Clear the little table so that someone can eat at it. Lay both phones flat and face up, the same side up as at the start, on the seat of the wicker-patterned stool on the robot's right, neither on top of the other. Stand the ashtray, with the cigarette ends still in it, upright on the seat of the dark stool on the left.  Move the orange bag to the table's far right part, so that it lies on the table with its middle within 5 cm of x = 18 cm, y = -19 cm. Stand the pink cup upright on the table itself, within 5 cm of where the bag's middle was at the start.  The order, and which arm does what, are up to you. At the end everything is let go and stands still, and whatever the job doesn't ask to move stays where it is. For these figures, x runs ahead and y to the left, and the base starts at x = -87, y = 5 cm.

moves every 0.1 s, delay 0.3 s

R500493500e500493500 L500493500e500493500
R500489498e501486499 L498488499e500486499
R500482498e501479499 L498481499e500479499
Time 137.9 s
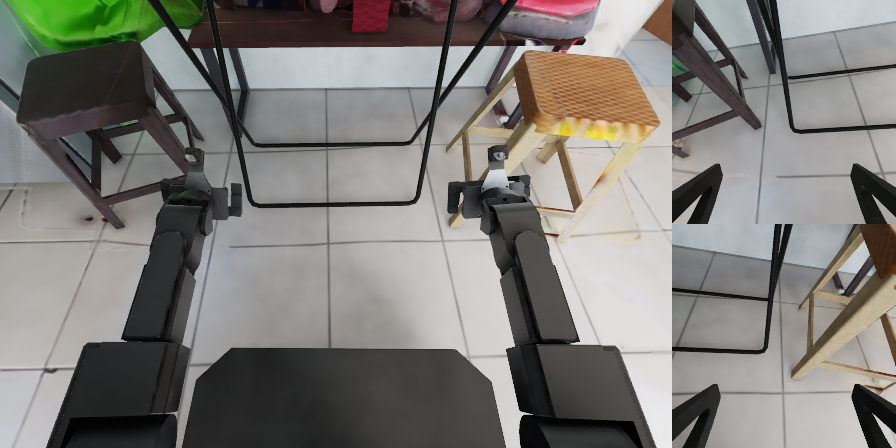C560 R577627349510553584598482499099e581604232 L434630349489554583599515503099e430604232

R499476498e500474499 L499475499e500474499
R499471498e500469499 L499470499e499469499
R499468498e500465499 L499467499e499465499
R499464499e500462499 L499462499e500462499
R499461499e499458499 L499457500e500458499
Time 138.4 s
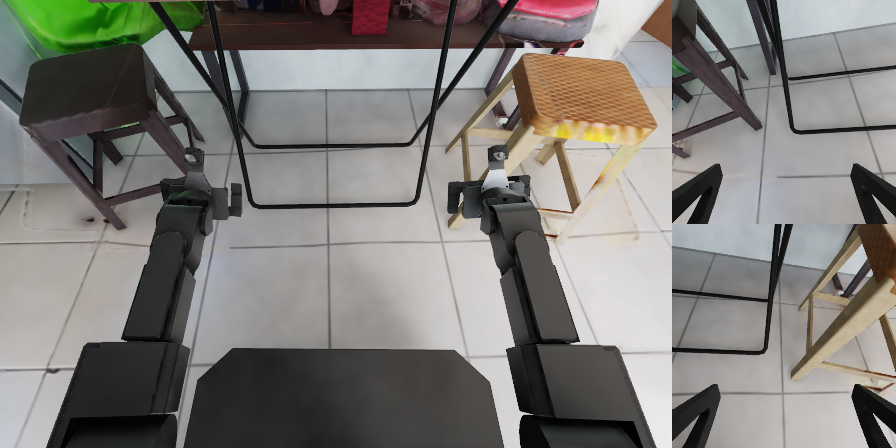C560 R578630347510553584598482500099e583607229 L435634346488554583599515504099e432607228

R500460499e499454498 L499452502e500454499
R501459500e499450498 L499451502e500450499
R501459500e499446498 L498451502e500446499
R500459500e498442498 L498450502503501501500e501442499
R499458501e496439498 L498449502503501501500e503439499
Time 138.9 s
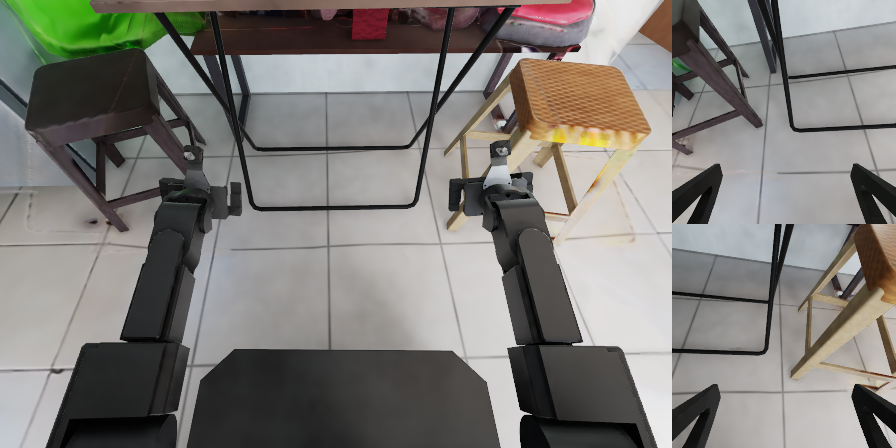C560 R575625350511554584599483498099e579605232 L432630349489557582599514504099e428605233

R499458501e494435498 L499449502503501501500e504435499
R500465502e493439498 L499456503503501501500e505438499
R499472502e493442498 L499463503503501502500e506442499
R500470501e492438497 L498462502e507438499
R499473500e492441497 L499466501e507441498
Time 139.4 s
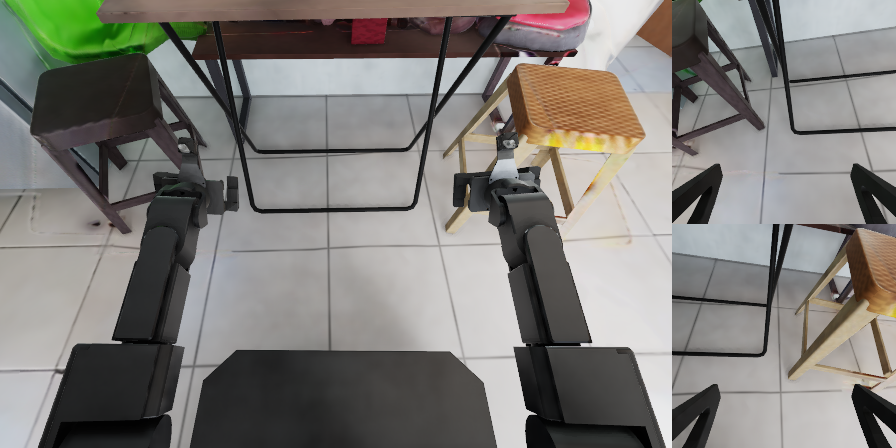C561 R574623349510554584599483499099e580607232 L431628348488556582599514504099e426607232

R500469501e492437497 L498462502e507437498
R500473500e492440497 L499465501e507440498
R500469501e492436497 L499460502e507436498
R500472501e492439497 L498463502e507439498
R500474501e492442497 L498466502e507442498
